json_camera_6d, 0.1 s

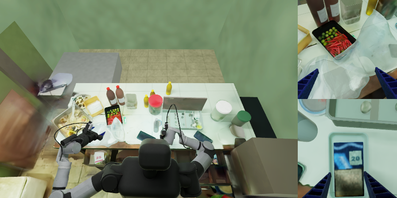R 159 345 1329, 0 22 97, 100 -6 2, 59. L -395 245 1164, 36 -26 90, 91 31 -27, 103. Camera 1337, -2 -57 -82
{"right": {"position": [0.159, 0.345, 1.329], "rotation": [-0.062, -0.973, 0.224, 0.998, -0.059, 0.018], "gripper": 0.059}, "left": {"position": [-0.395, 0.245, 1.164], "rotation": [0.203, -0.914, -0.351, 0.912, 0.307, -0.273], "gripper": 0.103}}

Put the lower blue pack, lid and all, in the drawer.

{"right": {"position": [0.161, 0.346, 1.331], "rotation": [-0.049, -0.974, 0.222, 0.999, -0.047, 0.013], "gripper": 0.058}, "left": {"position": [-0.395, 0.245, 1.164], "rotation": [0.203, -0.914, -0.351, 0.912, 0.307, -0.273], "gripper": 0.103}}
